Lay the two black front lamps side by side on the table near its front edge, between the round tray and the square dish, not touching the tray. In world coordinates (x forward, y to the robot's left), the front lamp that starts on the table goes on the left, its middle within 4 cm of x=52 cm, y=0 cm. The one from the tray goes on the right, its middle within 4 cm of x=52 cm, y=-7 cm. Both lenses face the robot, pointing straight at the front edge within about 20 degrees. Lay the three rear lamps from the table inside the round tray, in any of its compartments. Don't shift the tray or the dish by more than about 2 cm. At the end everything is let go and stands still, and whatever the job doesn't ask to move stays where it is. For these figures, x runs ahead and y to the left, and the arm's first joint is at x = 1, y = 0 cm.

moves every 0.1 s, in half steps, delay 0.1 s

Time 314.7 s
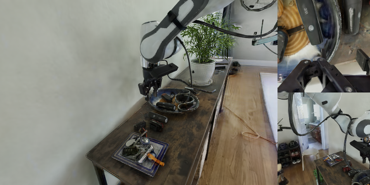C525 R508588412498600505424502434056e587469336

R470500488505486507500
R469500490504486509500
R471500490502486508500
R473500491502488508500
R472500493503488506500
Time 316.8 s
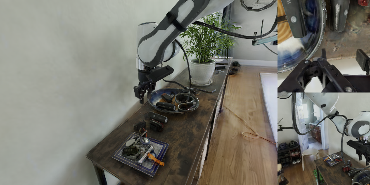C525 R502588408493599507432501426056e586468334

R500502500500500500460
R500502500500500500460
R500502500500500500460
R499500502500500500466
R499500502500500500476
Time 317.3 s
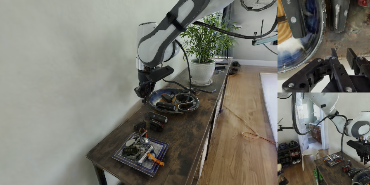C525 R502588408493599507432501426015e586468334

R499500502500500500485
R499500502500500500495
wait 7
R499530502
R499560502
R499582502
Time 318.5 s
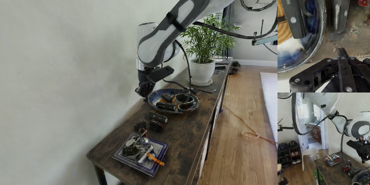C525 R502590408493600507432501426000e586470335

R498596503
R497584505
R495570509
R503542504
R512520495
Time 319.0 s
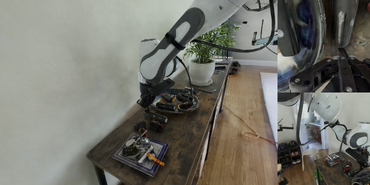C525 R502605406493600506432499427000e584476337

R521506487
R531500478
R539496472
R547492465
R551488462
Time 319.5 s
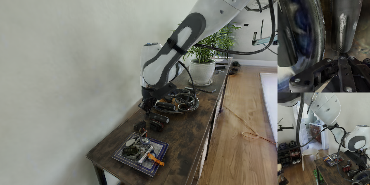C525 R505607404492599507432499426000e584475337

R554486461
R554486461
R554486461
R554488461
R552488461
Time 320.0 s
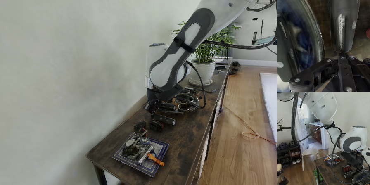C525 R510607398492599507433499426000e586470335

R543480469
R532470479
R525440489
R520414493499502497500
R542400471494502490500
